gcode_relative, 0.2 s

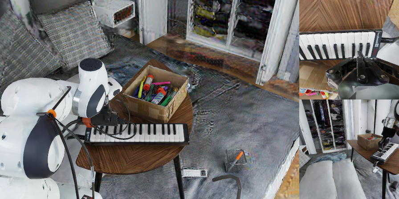R 398 124 74, 20 11 -97, -43 90 2, 0. Camera -334 -449 980, 68 34 -65, 45 -89 0

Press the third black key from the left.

G91 G1 X0.8 Y-2.4 Z-7.4 A0.1 B0.2 C-0.1 S0.0
